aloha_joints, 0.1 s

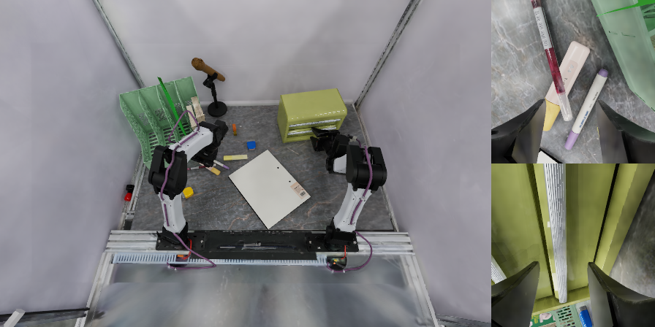R joints -8 116 45 54 -14 85, 497 -290 70, 95 13 -28, -28 -4 -96, 49. L joints -22 113 86 -67 -29 -104, 355 220 59, 13 47 -87, 99 -16 5, 48. Camera -165 7 948, 49 3 -87, 1 -100 -3
[-0.379, 1.968, 1.493, -1.162, -0.512, -1.819, 0.57, -0.131, 2.024, 0.787, 0.936, -0.251, 1.485, 0.58]

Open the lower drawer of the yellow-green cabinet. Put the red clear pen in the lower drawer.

[-0.378, 2.011, 1.451, -1.128, -0.510, -1.828, 0.58, -0.120, 2.036, 0.821, 0.921, -0.246, 1.488, 0.59]
